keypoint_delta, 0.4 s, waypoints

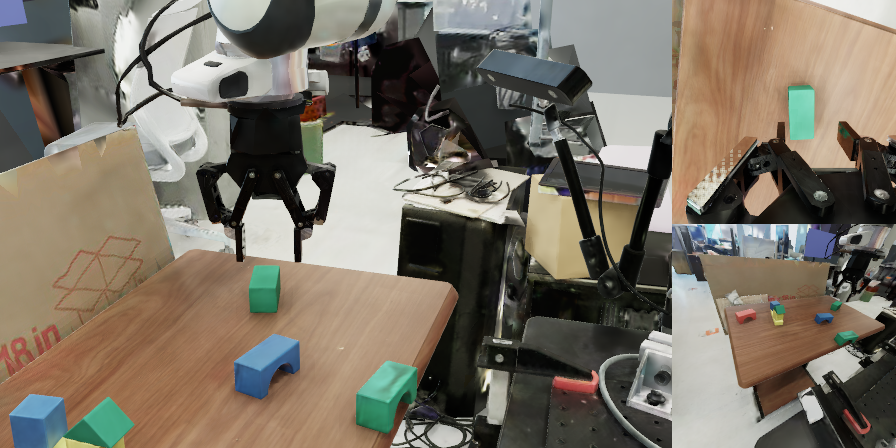R -70 307 763, 0 100 1, 100 0 -4, 56. Camera 367, 0 34 94, 100 0 0

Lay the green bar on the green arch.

R496507509503499495494500502
